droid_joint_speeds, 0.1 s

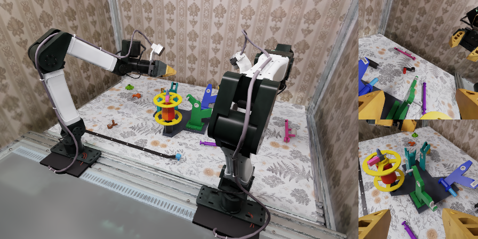R joints -10 65 62 -55 -59 -55, 263 -204 273, 42 79 -45, 89 -46 1, 53. L joints -21 88 53 25 56 -17, 340 33 261, 23 -97 -10, -86 -25 45, 74. Camera -405 -304 598, 76 31 -58, 38 -92 0

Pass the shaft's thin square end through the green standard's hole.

[0.00, 0.00, 0.00, 0.00, 0.00, 0.00, 0.42, 0.22, -0.08, -0.56, 0.63, 0.45, 0.31, 0.19]
